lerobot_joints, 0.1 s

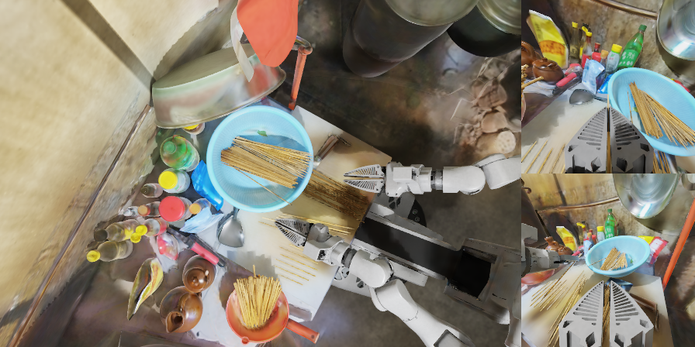R joints -115 -38 0 -155 42 -37 -22, 415 -112 163, 83 32 -46, 31 -95 -9, 12. L joints 86 2 17 -132 -34 46 41, 555 99 124, 85 -4 -52, 12 -96 27, 2. Camera 640 61 1379, 3 -6 -100, -92 -40 0
{"right_j1.pos": -115.1, "right_j2.pos": -38.1, "right_j3.pos": 0.3, "right_j4.pos": -154.9, "right_j5.pos": 42.0, "right_j6.pos": -36.5, "right_j7.pos": -22.1, "right_grip.pos": 10, "left_j1.pos": 85.6, "left_j2.pos": 2.5, "left_j3.pos": 16.9, "left_j4.pos": -131.6, "left_j5.pos": -34.5, "left_j6.pos": 46.1, "left_j7.pos": 40.7, "left_grip.pos": 2}

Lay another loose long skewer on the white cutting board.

{"right_j1.pos": -115.1, "right_j2.pos": -38.1, "right_j3.pos": 0.3, "right_j4.pos": -154.9, "right_j5.pos": 42.0, "right_j6.pos": -36.5, "right_j7.pos": -22.1, "right_grip.pos": 10, "left_j1.pos": 90.1, "left_j2.pos": 5.4, "left_j3.pos": 17.5, "left_j4.pos": -130.1, "left_j5.pos": -32.5, "left_j6.pos": 39.8, "left_j7.pos": 37.5, "left_grip.pos": 0}
